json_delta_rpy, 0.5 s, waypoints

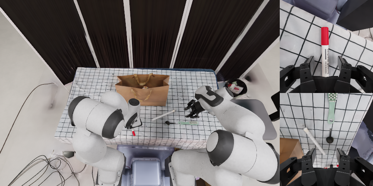R 336 -284 175, -4 50 -86, -100 -6 1, 45. L 264 122 26, -18 10 -98, -37 92 16, 50. Camera -95 27 1182, 50 3 -86, 4 -100 -1

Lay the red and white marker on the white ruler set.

{"right": {"position": {"x": -2.1, "y": -0.5, "z": 0.9}, "rotation": {"roll": -0.4, "pitch": -0.6, "yaw": -0.3}}, "left": {"position": {"x": -0.7, "y": 0.7, "z": 0.8}, "rotation": {"roll": 0.0, "pitch": -0.1, "yaw": 0.0}}}
